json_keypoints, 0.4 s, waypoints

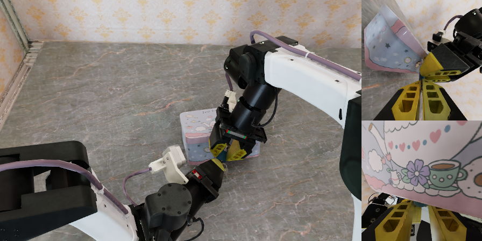R 281 -72 108, -29 36 -88, -5 -93 -37, 23. L 256 -57 101, 85 -51 -13, -11 -41 91, 1. Camera -98 -19 697, 62 6 -78, 7 -100 -2
{"right": {"points": [315.7, -115.2, 214.1, 281.6, -51.6, 115.8, 279.6, -91.4, 100.1]}, "left": {"points": [153.8, 5.0, 117.3, 254.4, -60.8, 110.7, 256.6, -52.3, 92.0]}}

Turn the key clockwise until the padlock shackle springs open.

{"right": {"points": [315.1, -113.9, 214.1, 279.8, -60.7, 112.0, 278.9, -79.3, 104.6]}, "left": {"points": [114.9, 21.5, 119.2, 214.6, -45.7, 111.5, 216.9, -37.3, 93.5]}}
